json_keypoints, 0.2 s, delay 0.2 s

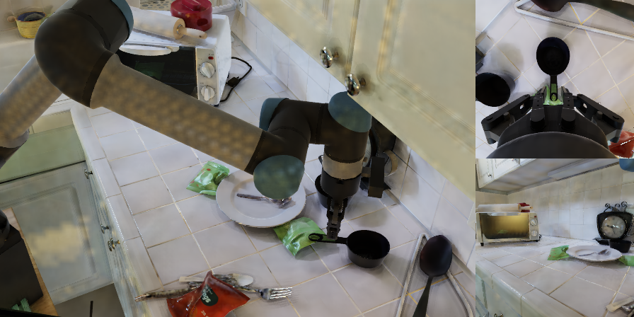R 461 -623 82, -1 0 -100, -90 -44 0, 34. Camera -287 -983 903, 60 50 -62, 63 -78 -1
{"arm": {"points": [461.8, -623.1, 201.7, 485.2, -610.8, 81.6, 437.1, -634.3, 81.8]}}

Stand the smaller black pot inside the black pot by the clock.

{"arm": {"points": [464.2, -625.7, 185.3, 487.3, -612.9, 65.2, 439.2, -636.9, 65.4]}}
